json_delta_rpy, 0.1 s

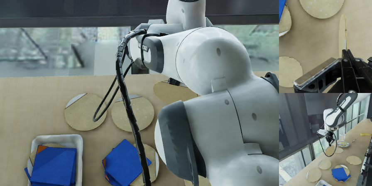R 694 80 159, 0 1 -100, 96 -27 0, 3. Camera -10 190 1211, 53 0 -85, -1 -100 0

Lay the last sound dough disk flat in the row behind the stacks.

{"arm": {"position": {"x": 1.8, "y": -1.1, "z": 0.2}}}
